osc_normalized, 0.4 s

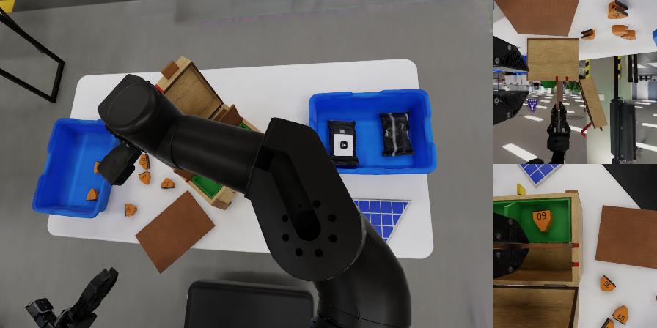R 470 56 230, 0 0 -100, 61 79 0, 5. L 164 277 146, 85 -52 0, 0 -1 100, 24. Camera 296 -199 855, 23 18 -96, 6 -98 -17

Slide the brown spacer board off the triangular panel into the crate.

[-0.002, 0.002, -0.242, 0.000, 0.000, 0.000, 1.00, 0.000, 0.000, 0.000, 0.000, 0.000, 0.000, 0.53]
